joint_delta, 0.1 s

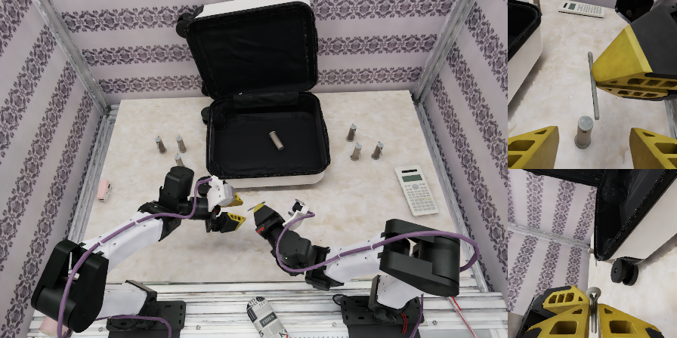R joints 70 86 23 53 42 78, 228 -3 156, 88 46 -14, 3 -35 -94, 3. L joints -23 75 34 2 52 25, 226 50 145, 9 -91 -40, -98 -15 11, 45. Camera -174 -15 977, 54 3 -84, -2 -100 -4

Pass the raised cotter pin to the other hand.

R511557497638569586497 L488485515549483489499
